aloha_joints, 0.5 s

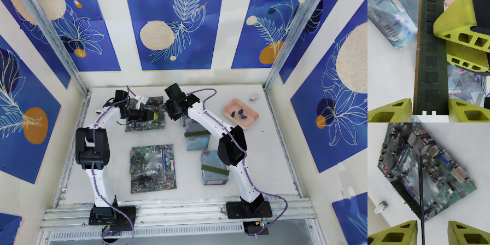R joints 37 132 125 -47 -3 89, 464 55 156, 42 40 -82, -63 -51 -58, 23. L joints -4 118 89 -39 63 4, 429 119 155, 9 -90 -43, -42 -42 80, 26. Camera -131 5 1002, 53 -3 -85, -4 -100 1
[-0.076, 2.058, 1.553, -0.683, 1.107, 0.078, 0.28, 0.652, 2.297, 2.173, -0.828, -0.054, 1.545, 0.25]

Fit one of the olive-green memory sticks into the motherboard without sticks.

[-0.076, 2.058, 1.556, -0.683, 1.107, 0.078, 0.00, 0.653, 2.293, 2.179, -0.812, -0.058, 1.538, 0.24]
